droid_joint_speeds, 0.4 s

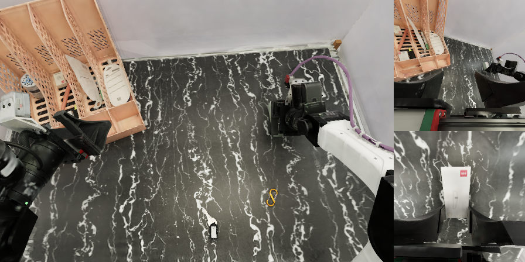R joints 4 114 73 -18 4 6, 449 -287 28, 52 -4 -85, -7 -100 1, 53. L joints -6 70 55 -4 13 -27, 385 211 270, 90 -31 -31, -12 -86 50, 83. Camera 156 4 750, 38 -3 -92, -8 -100 0

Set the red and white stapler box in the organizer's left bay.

[0.08, -0.54, -0.52, 0.33, -0.19, -0.09, 0.87, -0.04, 0.06, 0.08, -0.17, 0.24, 0.11, 0.32]
